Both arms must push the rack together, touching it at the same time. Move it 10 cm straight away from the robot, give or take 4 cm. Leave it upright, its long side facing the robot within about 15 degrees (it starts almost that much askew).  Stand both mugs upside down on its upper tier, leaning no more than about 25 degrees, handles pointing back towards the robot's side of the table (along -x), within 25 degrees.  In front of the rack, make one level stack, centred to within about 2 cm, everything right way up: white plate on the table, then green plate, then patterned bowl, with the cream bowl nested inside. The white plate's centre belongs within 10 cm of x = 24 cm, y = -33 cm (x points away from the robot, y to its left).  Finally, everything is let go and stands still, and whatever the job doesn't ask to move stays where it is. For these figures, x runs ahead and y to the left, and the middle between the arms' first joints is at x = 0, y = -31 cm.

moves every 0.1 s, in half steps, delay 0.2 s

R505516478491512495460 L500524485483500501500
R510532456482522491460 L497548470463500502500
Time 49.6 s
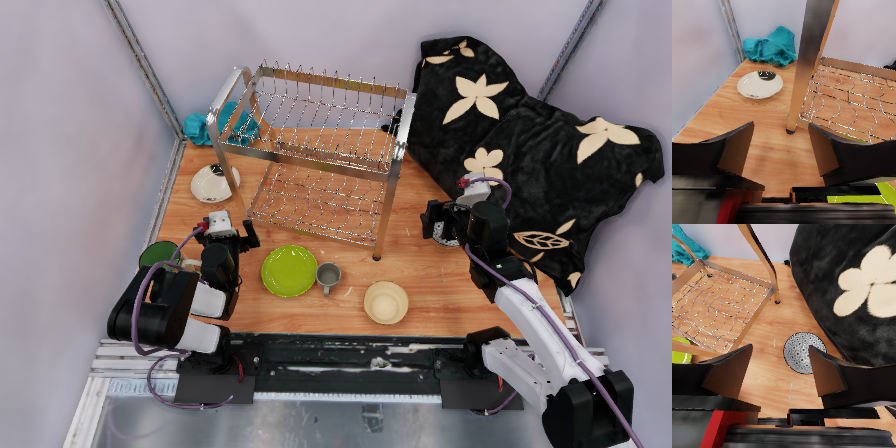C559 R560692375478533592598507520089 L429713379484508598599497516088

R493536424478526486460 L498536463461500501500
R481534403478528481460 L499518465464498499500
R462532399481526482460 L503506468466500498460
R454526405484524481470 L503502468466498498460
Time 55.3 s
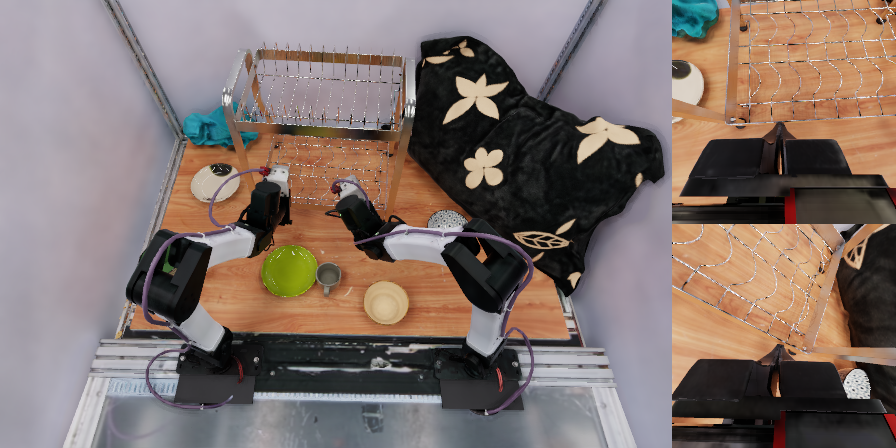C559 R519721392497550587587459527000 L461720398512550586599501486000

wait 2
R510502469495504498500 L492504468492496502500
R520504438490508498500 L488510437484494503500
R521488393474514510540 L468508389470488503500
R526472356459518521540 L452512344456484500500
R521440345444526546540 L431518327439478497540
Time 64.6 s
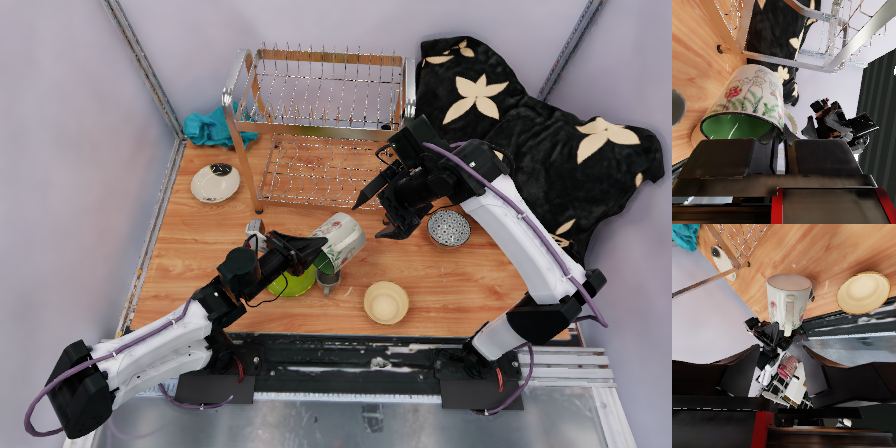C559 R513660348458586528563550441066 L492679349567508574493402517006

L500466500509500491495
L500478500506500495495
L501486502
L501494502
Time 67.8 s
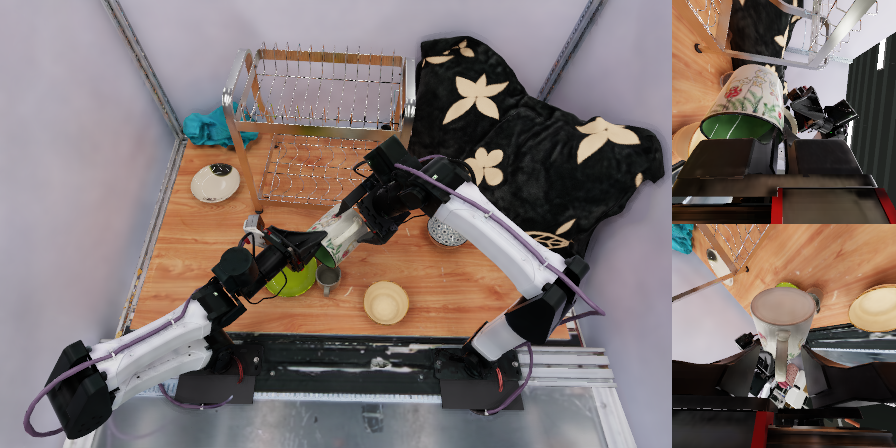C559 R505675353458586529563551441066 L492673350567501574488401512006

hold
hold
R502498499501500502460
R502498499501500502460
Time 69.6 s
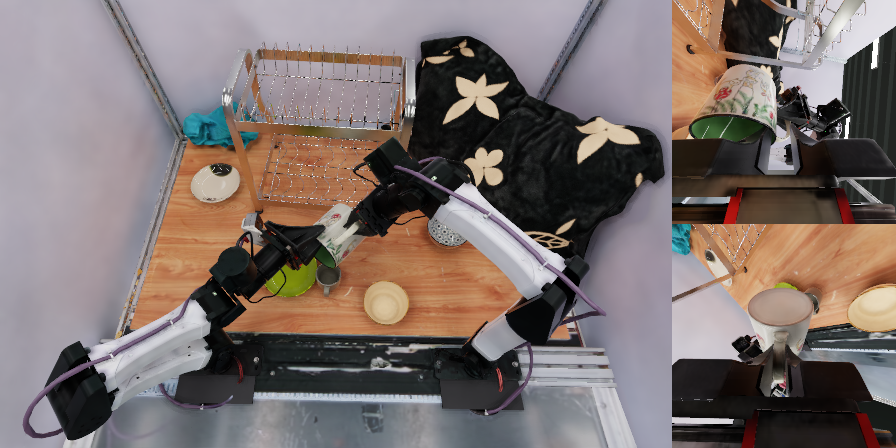C559 R505675352458586529563551441014 L491671350566498575486401509029

R496498502 L476574463480504523500
R496496502 L454572440482508528500
R497496503 L440566427486512531500
R510480508520496491490 L432532448495512531500
R521464512538490482490 L428508478503508534500
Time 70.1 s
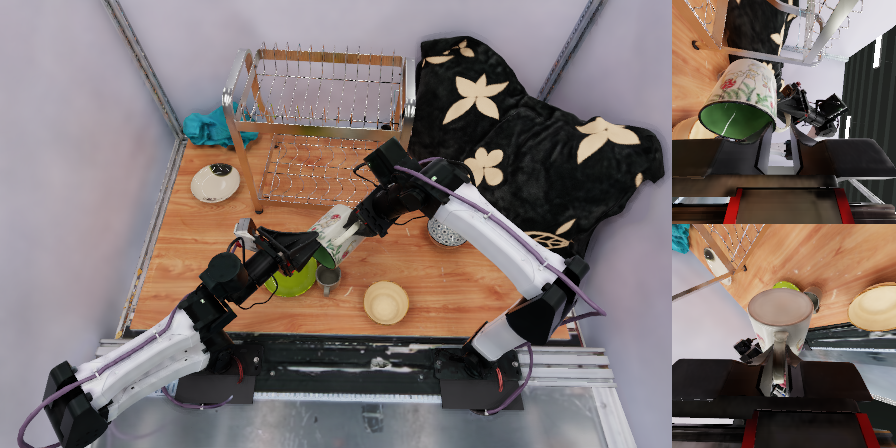C559 R505675352458586529563551441014 L485669342569497572486401510029

R529420511565478474490 L430508510504500538500
R531372505588468470490 L434508511505502535500
R529322504606462471490 L441522505507504534540
R532298507616462470490 L443526505508504532540
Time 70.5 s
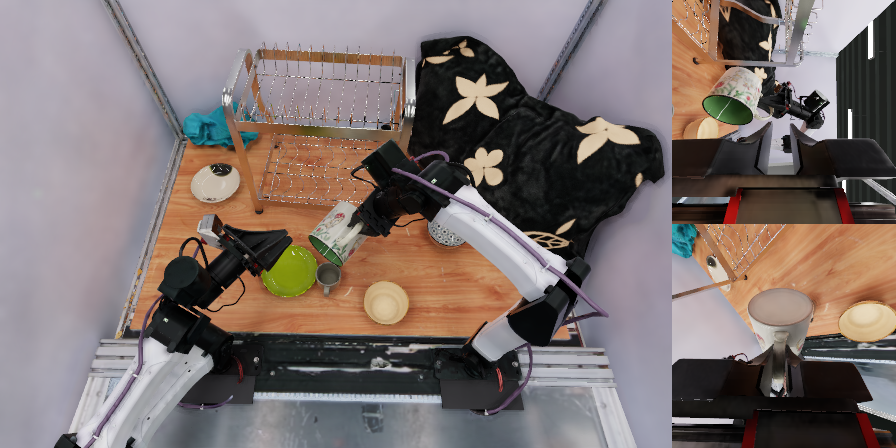C559 R508672353465584542573552456014 L470659343564494577493400498029

R535294514621470466490 L435542512508500532540
R540298524622478463490 L426554521507496530522
R536294536624492463490 L421562534498488521517
R536282545625502466490 L420574541490482511507
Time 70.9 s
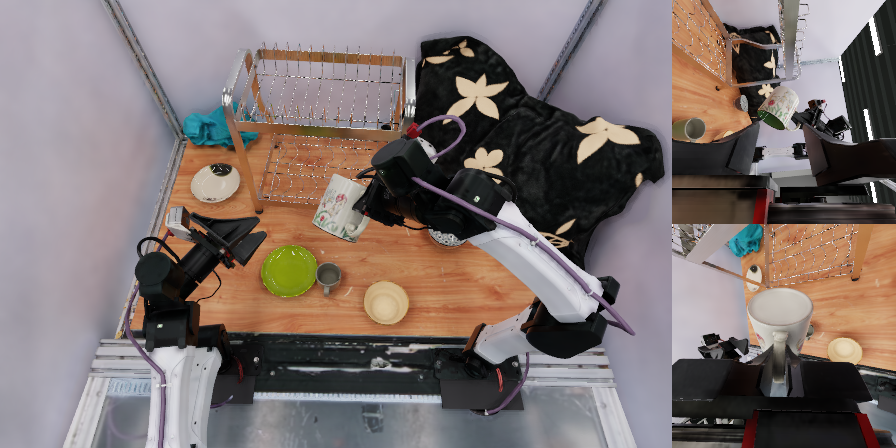C559 R511646350461558571585553504014 L456658346556495583508401488081

R538278553621516471490 L451568532486490504500
R545274559616526475490 L473556519487496500500
R543298568603534483490 L490542511488500499500
R535326572589536487490 L493540510488500497500
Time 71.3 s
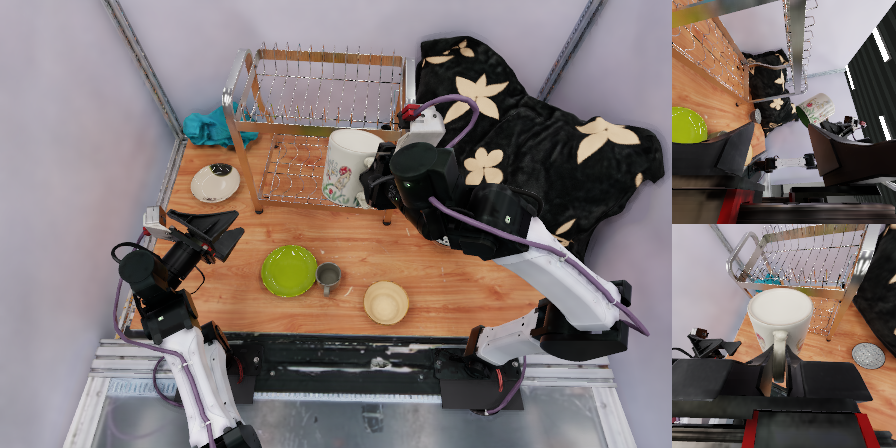C559 R513623356463521590592524532014 L447662350550497586514402488088

R512380598567528489490 L488542512487496495500
R490418626551520492490 L489544514487496495500
R471460652533512496490 L488540512487496495500
R448492659518498496490 L490526511489496496500
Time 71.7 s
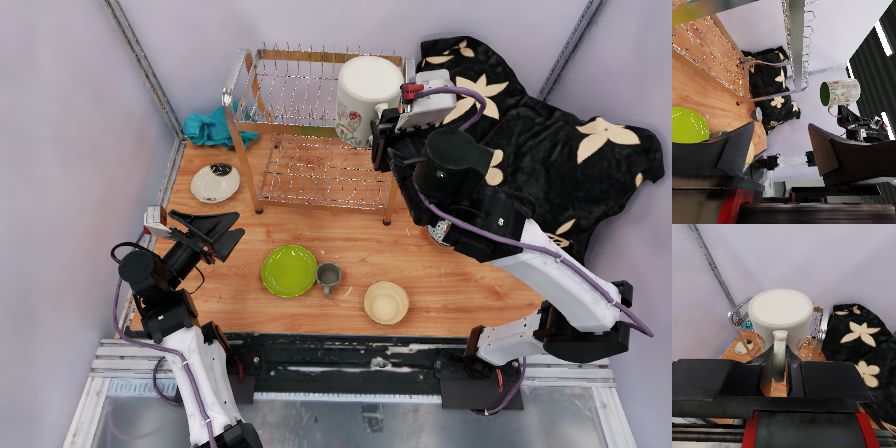C559 R518605370478490597597506523014 L448664350552497586515402488088

R440494647513490500490 L492514506492496497500
R448476634515486509490 L497508503495496498500
R463462610518488516490 L498504501
R470452593523488520490
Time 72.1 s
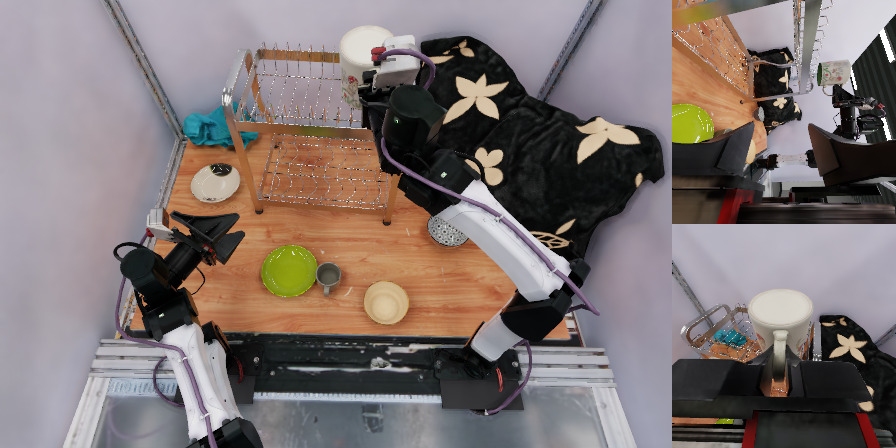C559 R514615398484493599599496515014 L447667351551500586513401492088

R475458575521490521490
R476466568520492519490 L500496500
R479480554513494518490 L502496499
R481492544508494516490 L502494499
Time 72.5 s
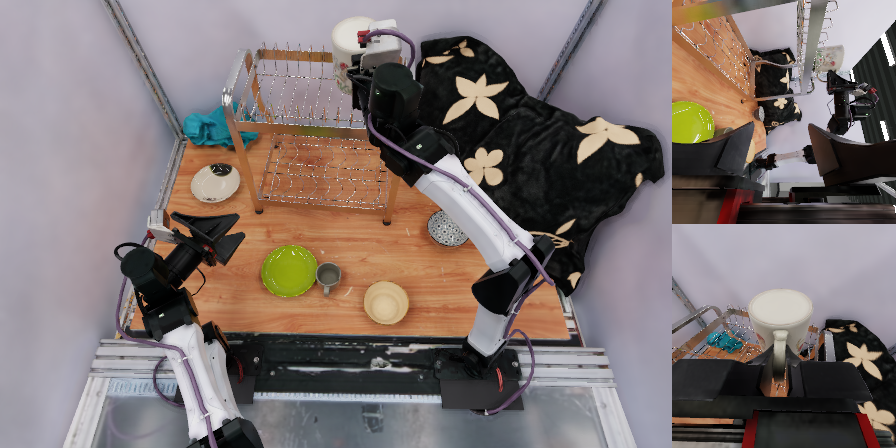C559 R511620413483494598599496516014 L447668351550501586513401494088

R487498524500494515490 L501496497
R491500509495494513490 L502496499
R495496498492496512490
R494498496492496510490 L504496498
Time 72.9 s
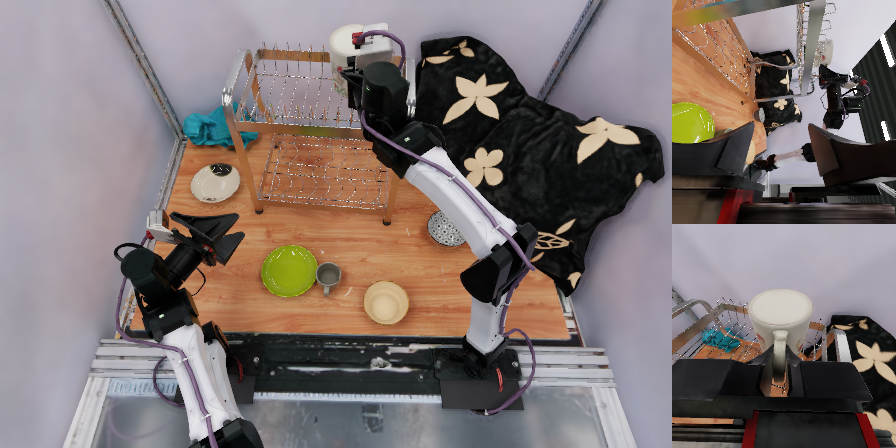C559 R510628418484500599599497516014 L446668351550501587513401494088

R493496499496496511490 L502498499
R492494502499496512490
R493496503500496509490
R493504503498496505490
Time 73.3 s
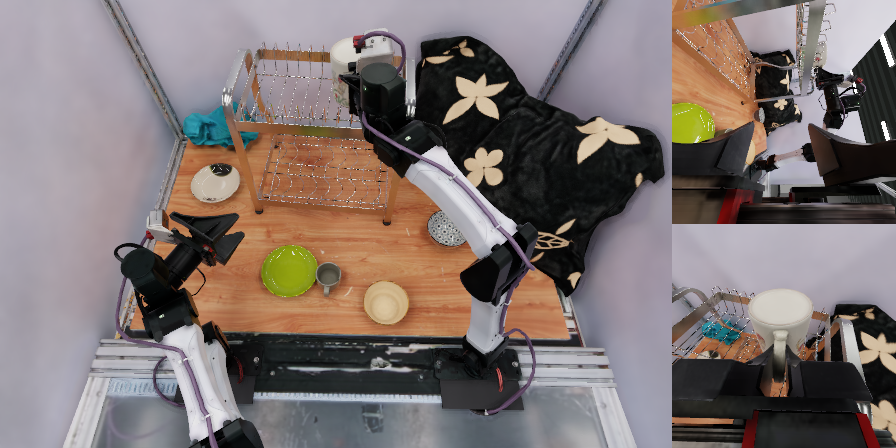C559 R510632418484506599599499516014 L446668351549501587513401494088

R492504502498496505490
R490504502
R490504502
R489504501
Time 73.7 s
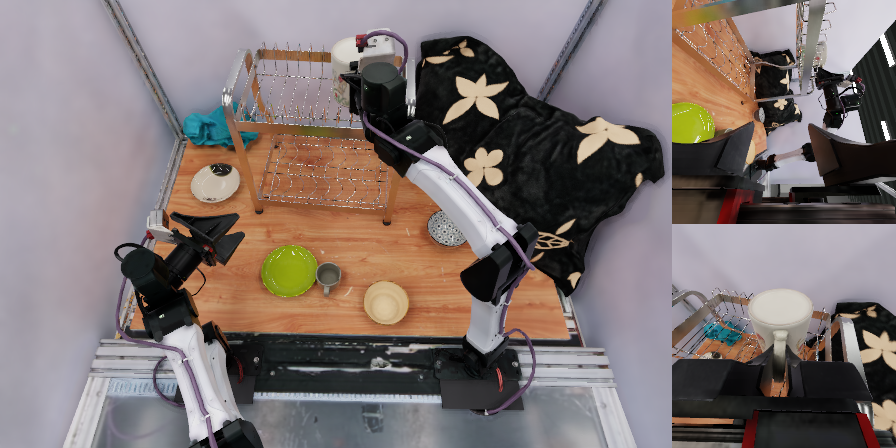C559 R510632418484506599599501516014 L446668351550501587513401494088

R489504501
R489502501
R490502502
R492502502
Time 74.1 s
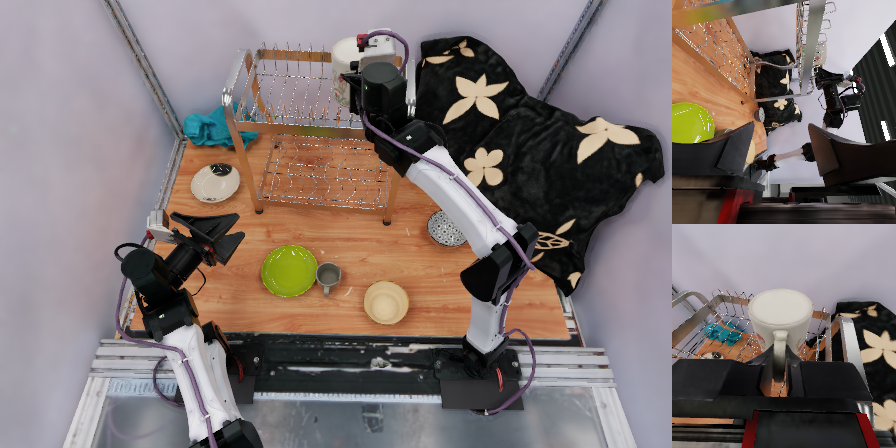C559 R510632418484506599599502516014 L447668351550501587513401494088

R492502502
R494502501
R496502502
R496502502
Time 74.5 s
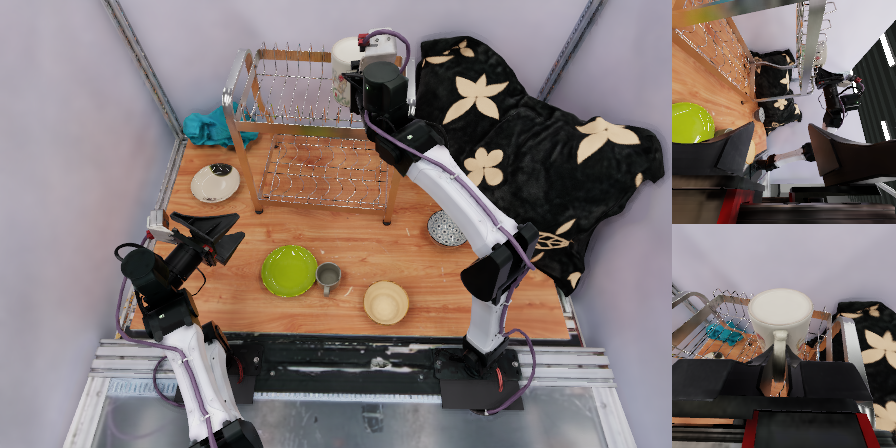C559 R510632418483506598599503517014 L447668351550501587513401494088

hold
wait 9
R502500499499502498525
R500500500499502498525
R502500499499502498523
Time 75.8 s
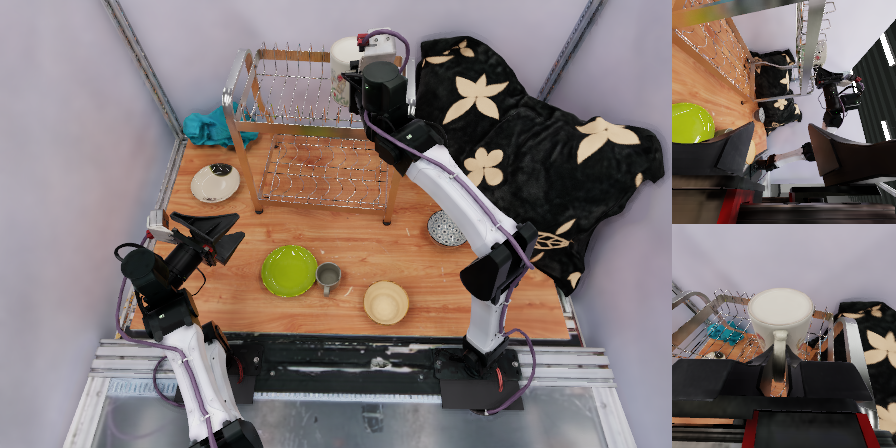C559 R510632418482506598598503518014 L447668351550501587513401493088

R502504499
R504506498
R503506497
R501506497
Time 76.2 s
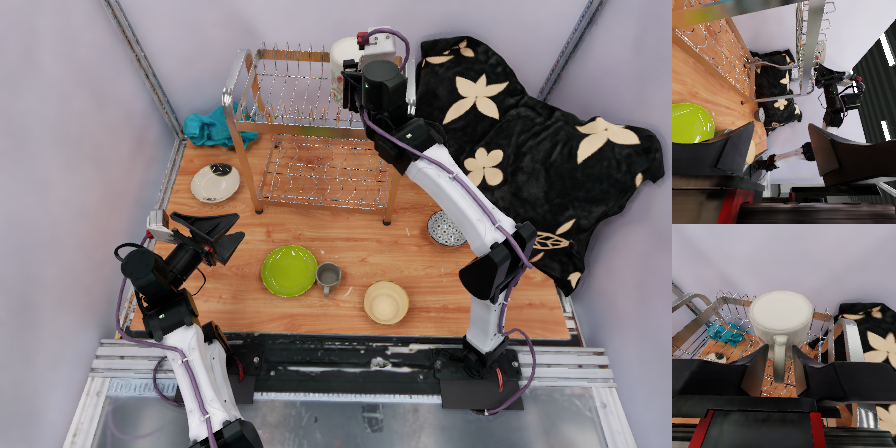C559 R510632419482506598598503518038 L447668351550501587513401493088

R509504476497502497500
R517500457496506495500
R529486420496508495500
R542468390497510497500
R551468353497508499500
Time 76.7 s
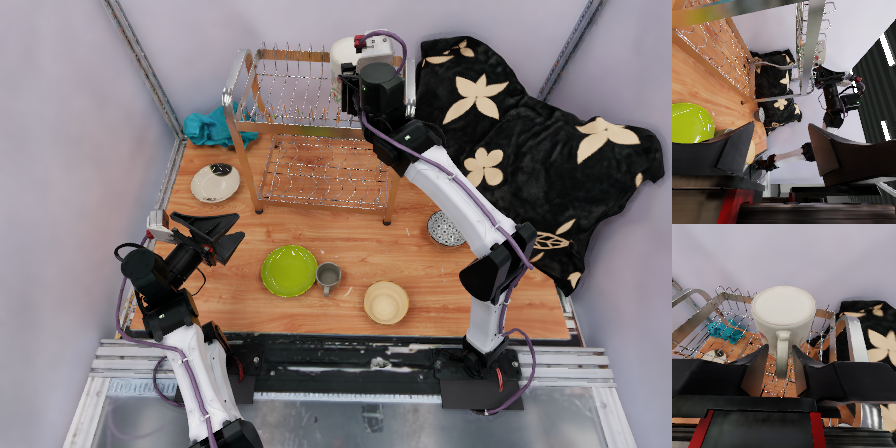C559 R509634415482509598598501518038 L447668351550501587513401493088

R555480329495506498500
R539550328475492483506
R521608340455480470506
R500670377435470455505
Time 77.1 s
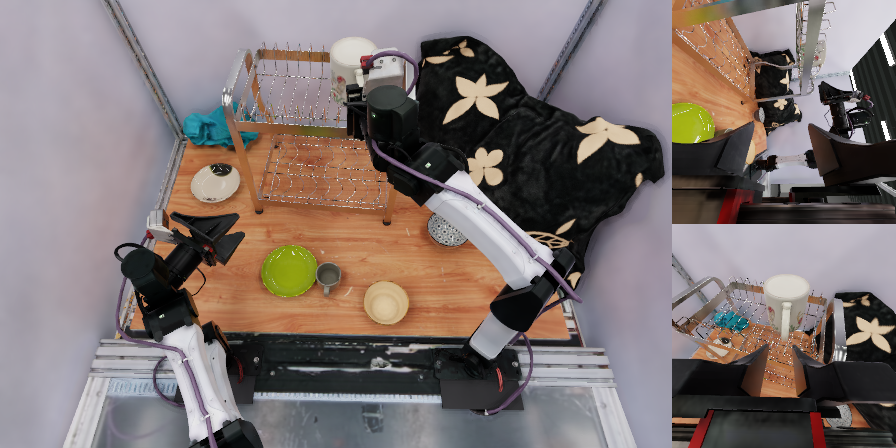C559 R512628389479510597598501521039 L447668351550501587513401493088

R485716401419464443500
R478732413409462441500
R475730412405464443500
R477710407402468451500
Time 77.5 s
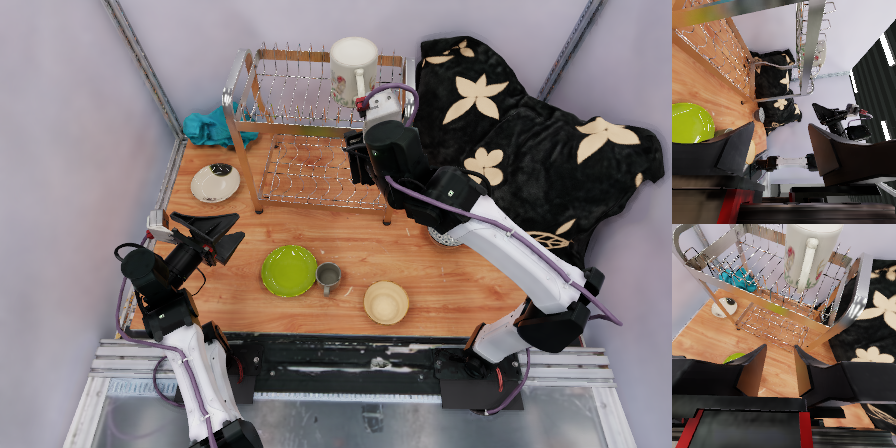C559 R511649373470543585592491537043 L447668351550501587513401493088

R479684402403474457500
R479668402403484461500
R480662404403490461500
R481658412406494460500
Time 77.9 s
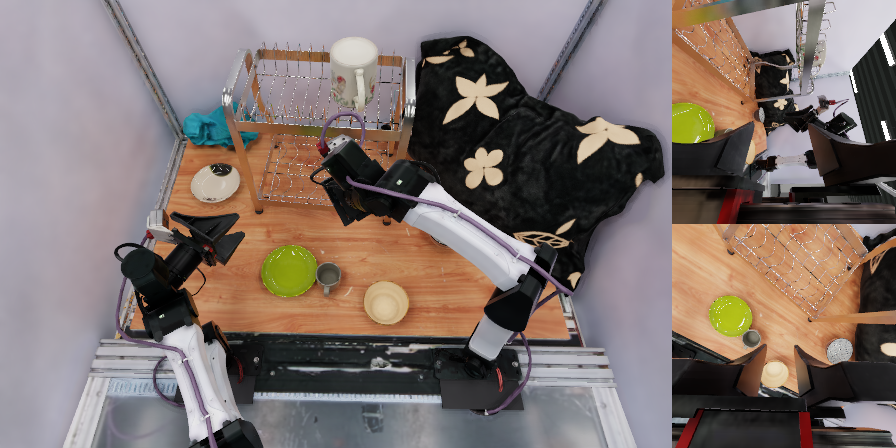C559 R505679362476582552583490555043 L447668351550501587513401493088

R482650418412498462500
R486616441433500469500
R489586461452502478500
R499540474472502487500
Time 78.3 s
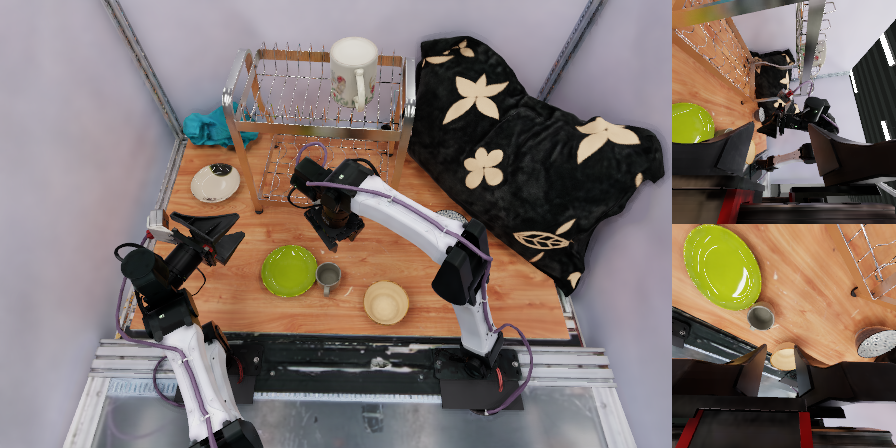C559 R500704353493599513580498559043 L447668351550501587513401493088

R505508482484502494500
R513494485491502495500
R514492487494502496500
R515494489493502494500
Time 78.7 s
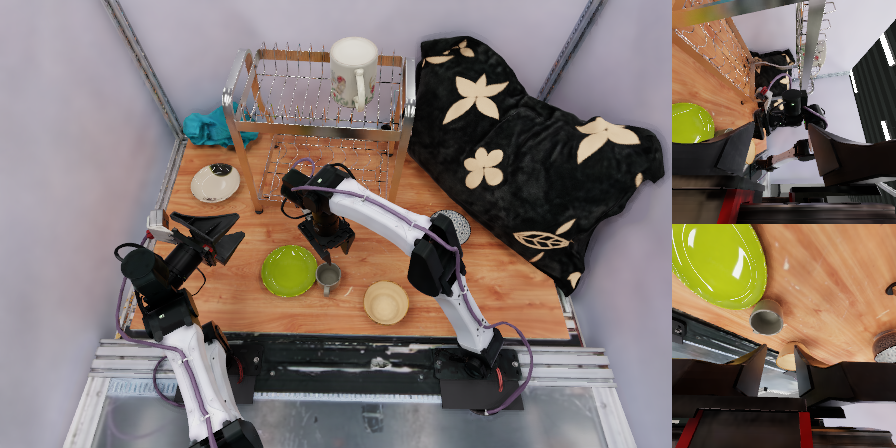C559 R498710351497600504580500559043 L447668351550501587513401493088

R515494489494502496500
R513494490494502496500
R510498493
R507500497
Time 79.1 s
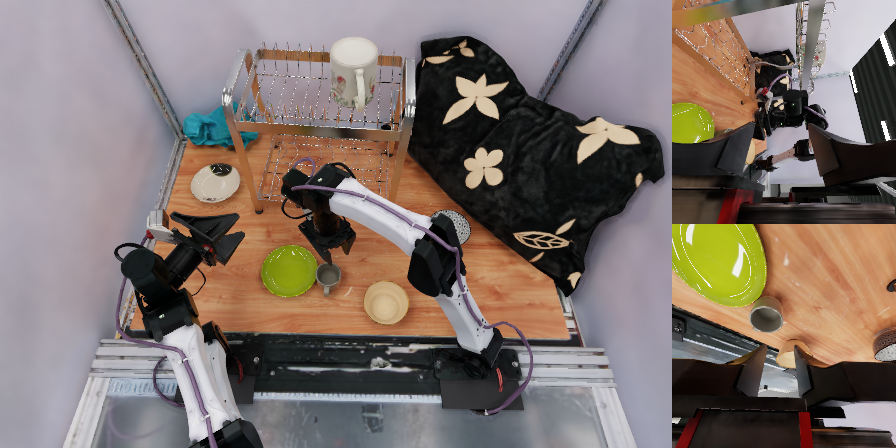C559 R499709350498600502581500559043 L447668351550501587513401493088

R504500500
hold
hold
hold
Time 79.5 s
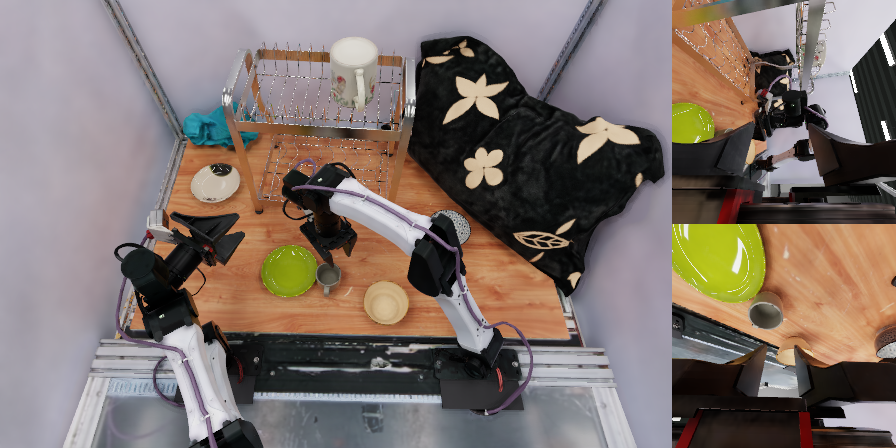C559 R499709349499600501581500559043 L447668351550501587513401493088

R491520509504500505500
R483540515506500508500
R484562512506500508500
R489568510505500506500
R490560507506500508500
R489548510507500510500
R494540505505500506500
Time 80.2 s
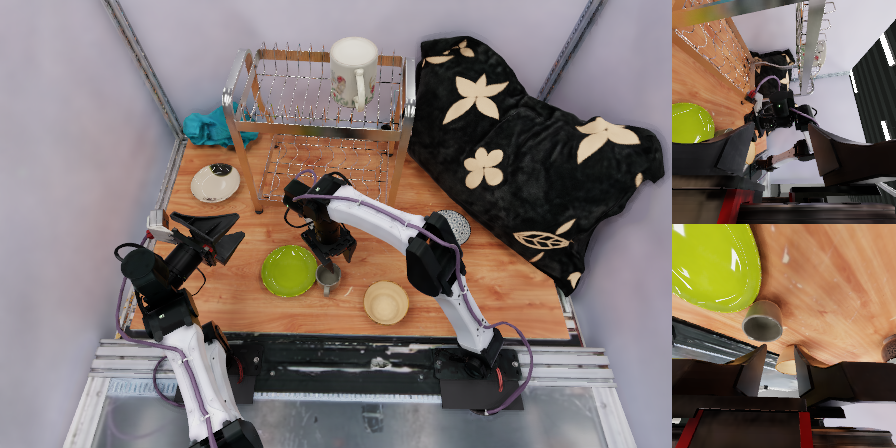C559 R500720349501600499581500559043 L447668351550501587513401493088

R499534503504500505500
R498520501
R499510503
R495500504504500505500
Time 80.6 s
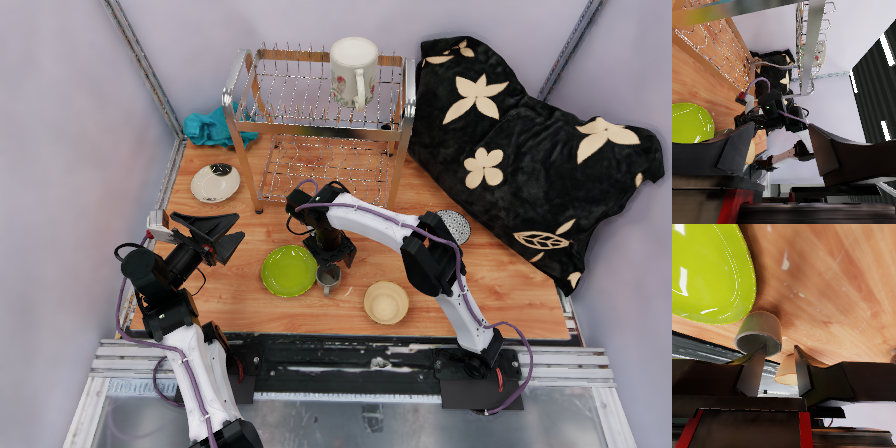C559 R500727349501600499581500559043 L447668351550501587513401493088

R495496504504500505500
R497496503
R497496503
R499496503
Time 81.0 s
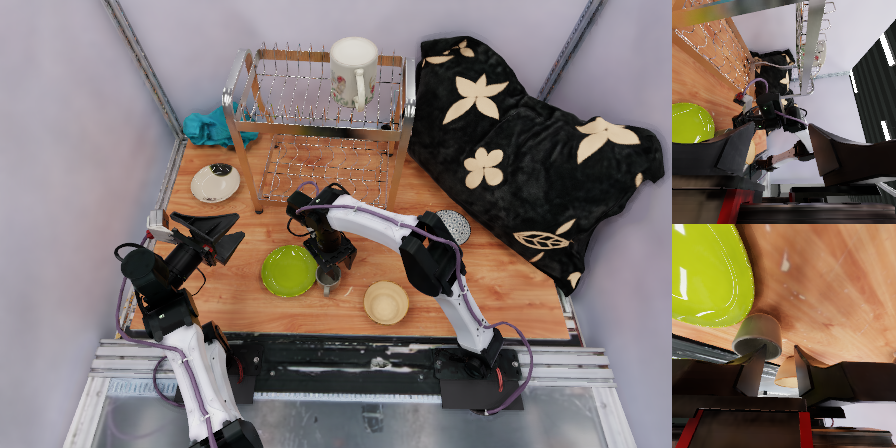C559 R500727349501600500581500559043 L447668351550501587513401493088

R500496500
R500496500
hold
hold
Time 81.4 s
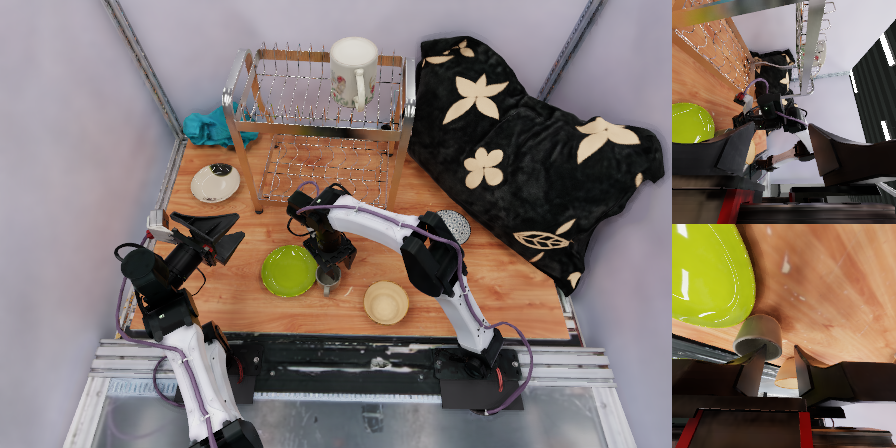C559 R500727349499600501581500559043 L447668351550501587513401493088

hold
hold
R502502499500500500460
R502502499500500500460
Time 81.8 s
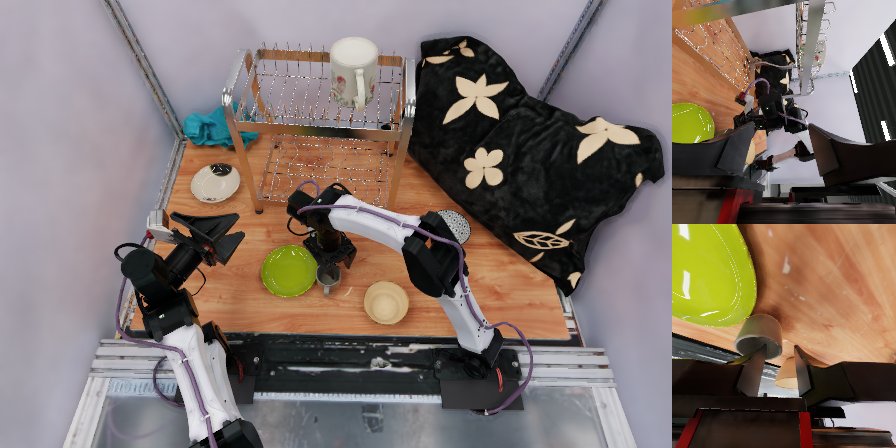C559 R499727349499600501581501559043 L447668351550501587513401493088

R502500499500500500469
R503502501499500498494
R501502502499500498494
R501500502499500498494
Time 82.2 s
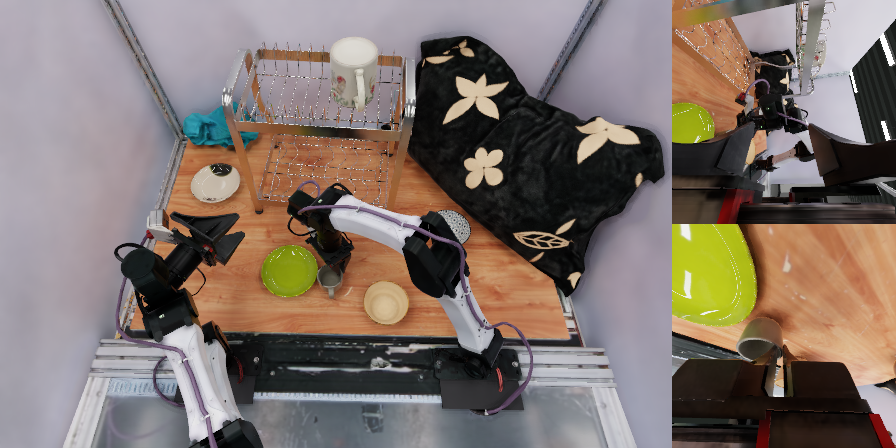C559 R500727349498600501581501559007 L447668351550501587513401493088

R503480497
R507458492497500497494
R487414506504500518494
R464372521513502542494
R451342536528504580494
R443322548540506609494
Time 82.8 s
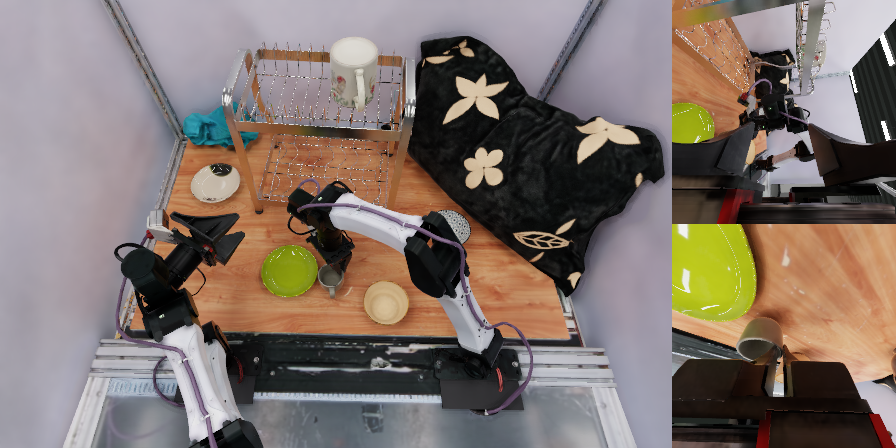C559 R500722349496600501581502558007 L447668351550501587513401493088

R455326545545506620494
R460340543544504619494
R459358541541502613494
R460366538539502612494
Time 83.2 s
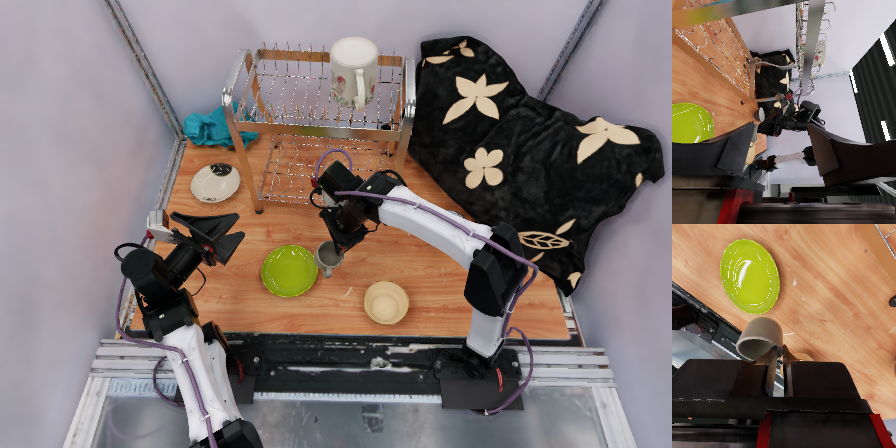C559 R500698353452585521577530556007 L447668351550501587513401493088

R465366534539500608494 L505488515505494502500
R470354531541500607494 L512478532511488504500
R471346529543500602494 L544466539515492504500
R476346524545500596494 L561458542517496503500
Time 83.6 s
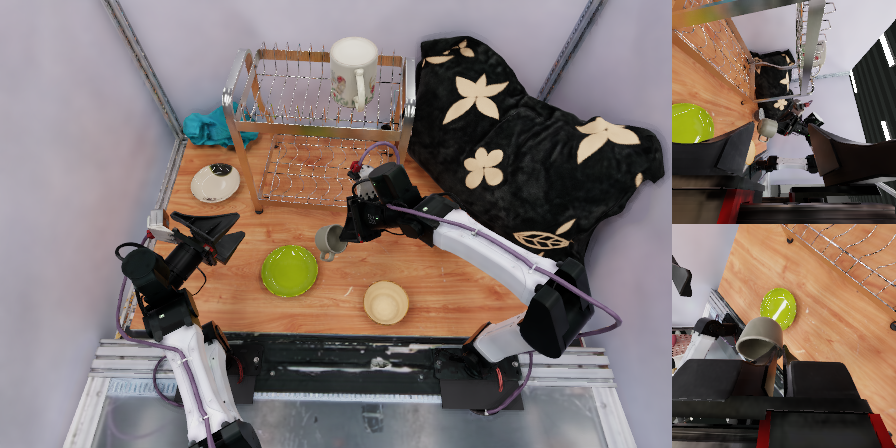C559 R501688357424555535564553556007 L449667352550500586514401492088

R482352519545500592494 L578460535516498501500
R490356516543500588494 L584462529515498500500
R497364512542500582494 L593464510514502498500
R502368510541502578494 L599462494514504496500
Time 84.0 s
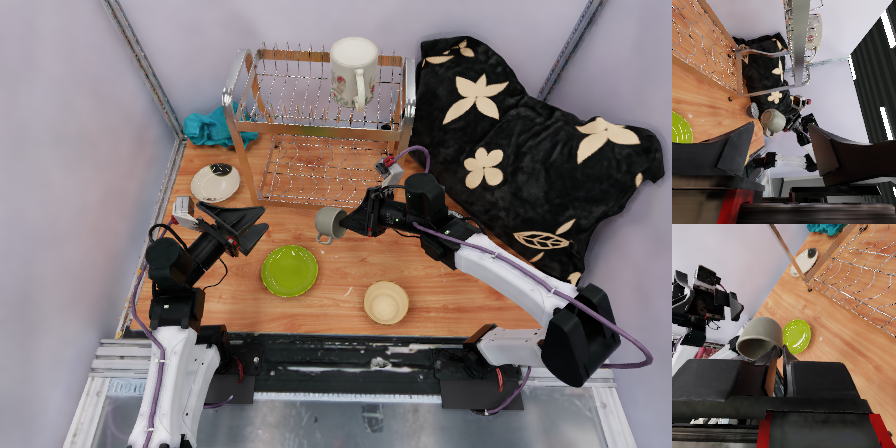C559 R500676360413520544545565561007 L465663353560496580512402486088

R501400506533500562494 L587470484510508498500
R500432504525500546494 L575478476508512498500
R498450505519500531494 L537484494506504499500
R497462503515500522494 L511488506507496501500
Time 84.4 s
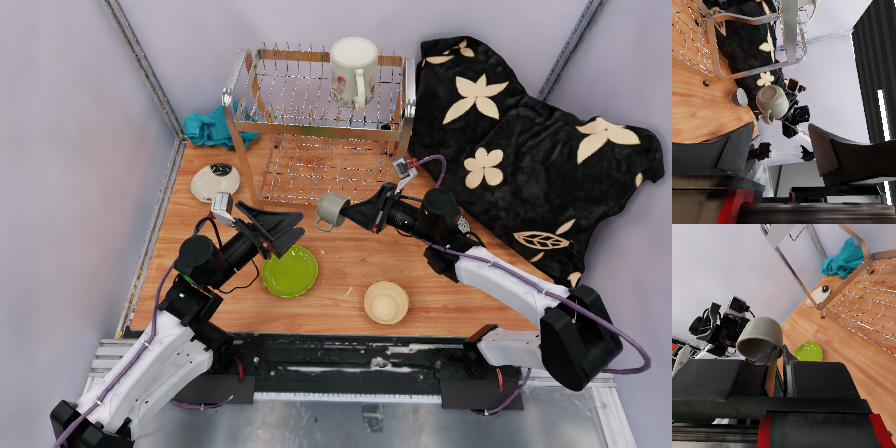C559 R501668362412493548530569566007 L483660347571494570509402482088

R498464501514498516494 L499488512507494501500
R498466501515498513494 L497488508507494501500
R499470503512500512494 L498490505506498499500
R499474503511500510494 L500492504506498499500
